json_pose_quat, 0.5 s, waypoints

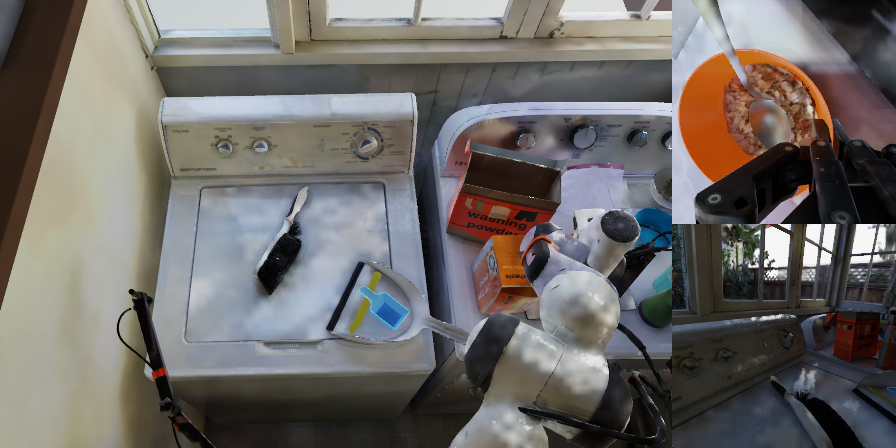R 656 -293 50, 21 -13 -97, -82 51 -25, 3. Camera 16 155 1239, 46 11 -88, 24 -97 0
{"arm": {"position": [0.656, -0.293, 0.050], "rotation": [0.061, -0.483, 0.866, -0.110], "gripper": 0.003}}

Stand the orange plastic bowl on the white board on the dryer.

{"arm": {"position": [0.654, -0.292, 0.050], "rotation": [0.065, -0.485, 0.865, -0.112], "gripper": 0.026}}
